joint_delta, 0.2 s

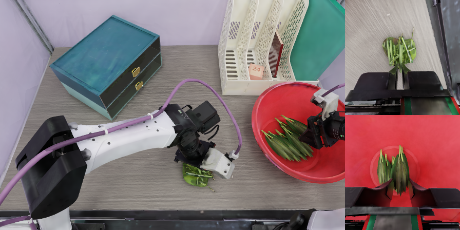R joints -36 92 53 -36 -39 -64, 295 -414 67, 53 39 -75, 57 -82 -2, 42. L joints -56 114 83 -47 20 61, 204 -46 59, -17 -37 -91, -88 48 -3, 7. Camera -7 4 707, 50 2 -86, 1 -100 -2

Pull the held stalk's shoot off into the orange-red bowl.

R499516489526498498493 L495515488508518501495
